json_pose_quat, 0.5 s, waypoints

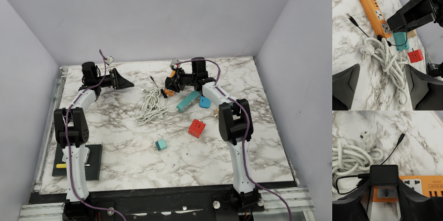R 568 -59 72, 36 86 -36, 92 -38 0, 35. L 569 135 90, 24 -96 -11, -55 -23 80, 75. Camera -3 -21 889, 45 -1 -89, -6 -100 -1
{"right": {"position": [0.568, -0.059, 0.072], "rotation": [0.314, -0.685, -0.459, -0.471], "gripper": 0.035}, "left": {"position": [0.569, 0.135, 0.090], "rotation": [0.602, 0.732, -0.144, 0.285], "gripper": 0.075}}

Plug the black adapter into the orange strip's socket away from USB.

{"right": {"position": [0.572, -0.061, 0.070], "rotation": [0.308, -0.690, -0.460, -0.466], "gripper": 0.000}, "left": {"position": [0.569, 0.135, 0.091], "rotation": [0.602, 0.732, -0.146, 0.285]}}
